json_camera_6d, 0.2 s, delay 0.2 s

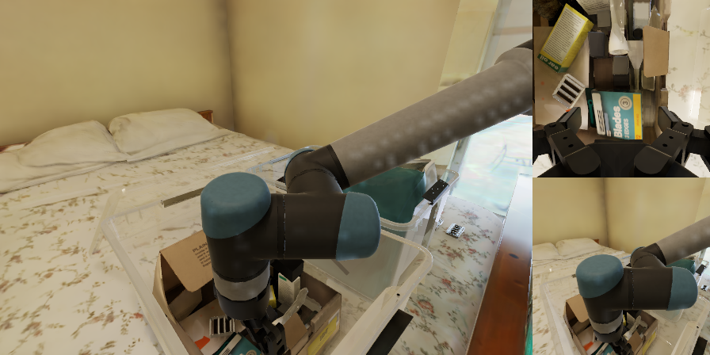R -30 264 436, 2 84 55, 70 38 -60, 85. Camera 561, -1 -91 -42
{"arm": {"position": [-0.030, 0.264, 0.436], "rotation": [0.709, -0.395, 0.584, 0.705, 0.377, -0.601], "gripper": 0.085}}

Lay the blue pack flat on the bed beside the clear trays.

{"arm": {"position": [-0.036, 0.271, 0.445], "rotation": [0.711, -0.395, 0.582, 0.703, 0.396, -0.590], "gripper": 0.085}}
